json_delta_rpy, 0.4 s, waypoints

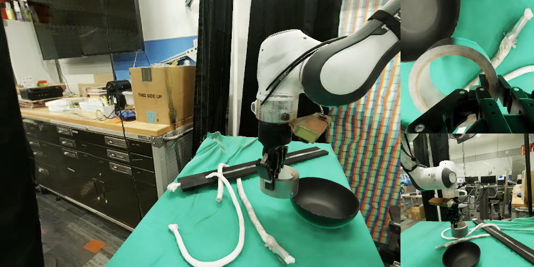R 511 125 131, -1 -2 -100, 10 99 -3, 13. Camera 377 611 423, 56 -77 -30, -82 -57 -4

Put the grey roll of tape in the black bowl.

{"arm": {"position": {"x": -88.0, "y": -62.9, "z": 5.1}, "rotation": {"roll": 1.8, "pitch": -1.0, "yaw": 1.1}, "grip": 0.00}}
